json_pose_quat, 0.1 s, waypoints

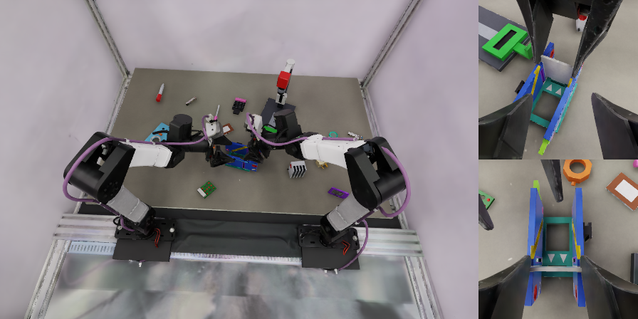R 281 -27 92, 19 84 -51, 97 -24 -3, 56. L 263 37 114, 16 -96 -24, -98 -18 4, 69. Camera -192 -1 869, 49 1 -87, 4 -100 2
{"right": {"position": [0.281, -0.027, 0.092], "rotation": [0.317, -0.689, -0.531, -0.379], "gripper": 0.056}, "left": {"position": [0.263, 0.037, 0.114], "rotation": [0.409, 0.613, -0.493, 0.463], "gripper": 0.069}}

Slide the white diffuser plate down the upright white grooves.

{"right": {"rotation": [0.312, -0.689, -0.533, -0.379], "gripper": 0.042}, "left": {"rotation": [0.409, 0.616, -0.489, 0.462]}}
